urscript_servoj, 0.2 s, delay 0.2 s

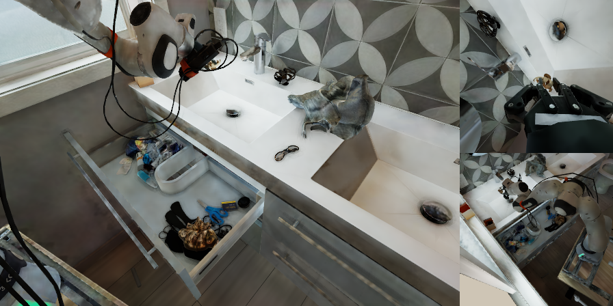R joints 7 37 -10 -102 1 187 -43, 826 -23 89, 75 -8 -66, -44 68 -58, 29. Camera 101 -487 447, 62 35 -70, 44 -89 -5
servoj([0.1283, 0.6423, -0.1681, -1.7805, 0.0115, 3.2553, -0.7514])
rq_move(167)

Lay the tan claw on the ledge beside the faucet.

servoj([0.0604, 0.9657, -0.1545, -1.3480, -0.0997, 3.2911, -0.8585])
rq_move(254)
